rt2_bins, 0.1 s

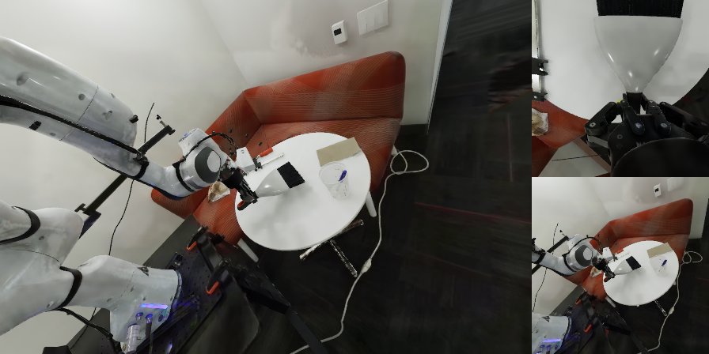R 434 22 77, 2 -3 -100, -40 -92 2, 35. Camera 367 -524 574, 22 73 -64, 63 -61 -48

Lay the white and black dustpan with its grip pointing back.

0 135 120 126 128 128 142 255
